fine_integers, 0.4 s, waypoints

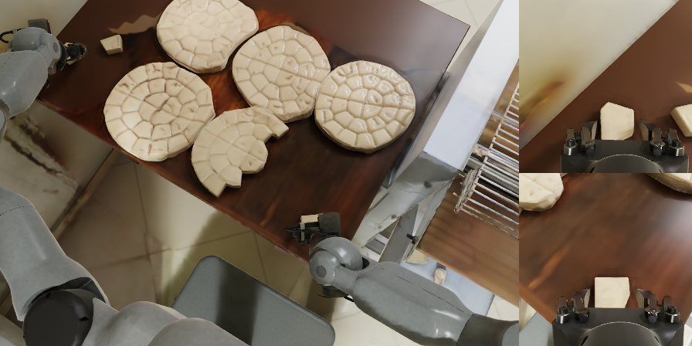R 419 -22 25, 35 27 -90, 59 -80 -1, 64. L 508 787 23, 41 36 -84, 64 -76 -1, 62. Camera 133 -38 1217, 27 16 -95, 51 -86 0
41857,-2166,2515,-27776,-9119,-6428,6426,50769,78652,2286,-26603,-9666,-7802,6222

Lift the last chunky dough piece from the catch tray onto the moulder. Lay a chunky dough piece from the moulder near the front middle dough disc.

41863,-2278,6724,-27838,-9076,-6267,7028,50707,78763,7120,-26634,-9729,-7812,6962
